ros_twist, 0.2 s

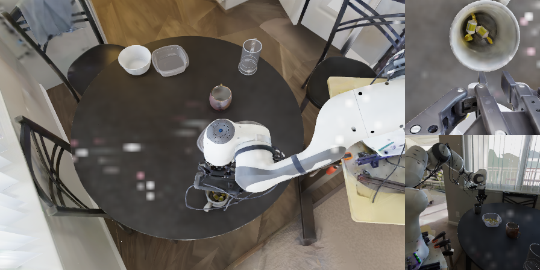R 655 246 142, -1 0 -100, 100 -8 -1, 24. Camera 680 552 1053, 4 -46 -89, -100 -7 -1

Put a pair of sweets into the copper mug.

twist: {linear: {x: 0.005, y: -0.126, z: -0.014}, angular: {x: 0.00, y: 0.00, z: 0.09}}
gripper: {position: 0.035}
